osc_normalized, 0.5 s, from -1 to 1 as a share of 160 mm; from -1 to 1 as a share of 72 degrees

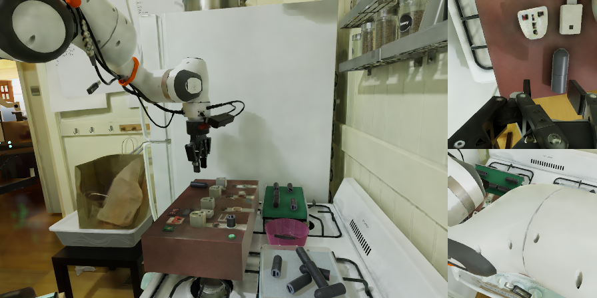R 540 307 183, 1 4 -100, -71 -70 -3, 44. Camera 278 -530 420, 38 90 -20, 92 -39 -4

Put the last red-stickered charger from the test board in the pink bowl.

[0.006, 0.000, -0.005, -0.002, -0.002, -0.005, -0.01]
